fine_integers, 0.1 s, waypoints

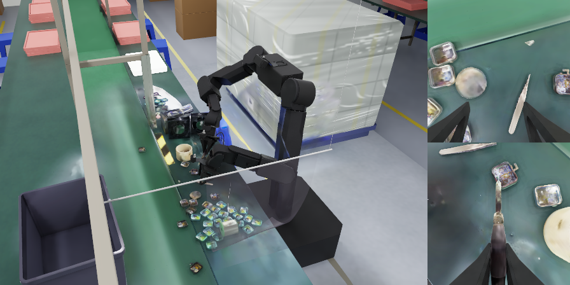R 356 -50 59, 35 38 -86, 72 -69 -1, 17. L 452 160 68, 47 -14 -87, -27 -96 1, 65. Camera 869 1485 1225, -28 -78 -56, -94 34 0
35591,-4960,5899,-26069,-11146,-7149,1660,45152,15999,6781,29393,-3928,7705,6457

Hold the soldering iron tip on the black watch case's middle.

33104,-6330,4553,-23696,-11723,-9534,213,45132,16087,6804,29441,-4006,7834,6532
